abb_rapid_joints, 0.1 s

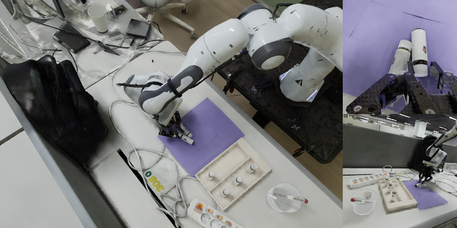R joints -30 63 -1 -71 28 96 27, 557 -204 31, -23 65 -73, 95 32 -2, 30. Camera 847 67 1041, -29 -33 -90, -76 65 1
MoveAbsJ [-29.9,62.5,-1.1,-70.9,27.9,96.5,27.4], vmax, fine, tool0;
g_MoveTo 30.3;

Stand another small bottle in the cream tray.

MoveAbsJ [-30.1,63.8,-1.0,-69.9,28.7,96.7,26.5], vmax, fine, tool0;
g_MoveTo 0.3;
